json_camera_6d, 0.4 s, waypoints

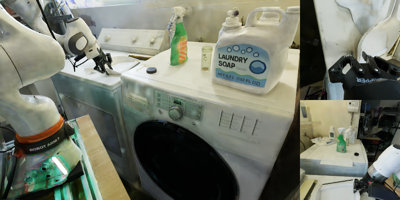R -255 -179 1055, 31 57 76, 47 -79 40, 41. Camera 324, -9 -84 -53
{"arm": {"position": [-0.255, -0.179, 1.055], "rotation": [-0.828, -0.231, 0.512, 0.466, -0.791, 0.397], "gripper": 0.041}}

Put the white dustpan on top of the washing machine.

{"arm": {"position": [-0.254, -0.182, 1.054], "rotation": [-0.832, -0.226, 0.506, 0.457, -0.797, 0.396], "gripper": 0.041}}
